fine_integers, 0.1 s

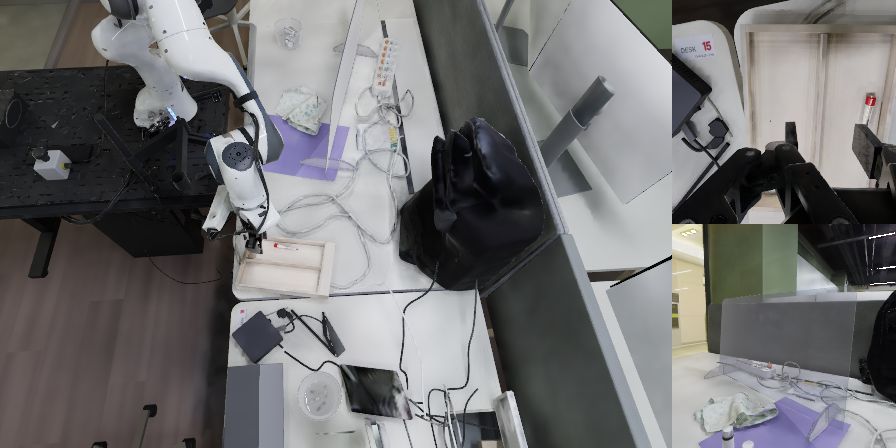R 330 -597 159, -4 -15 -99, 19 97 -15, 46. Camera 507 -1047 1150, 3 45 -89, 100 -7 0
32961,-59713,15915,-3039,-30970,2347,4601

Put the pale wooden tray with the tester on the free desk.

33679,-59793,14982,-3027,-31021,2113,4623
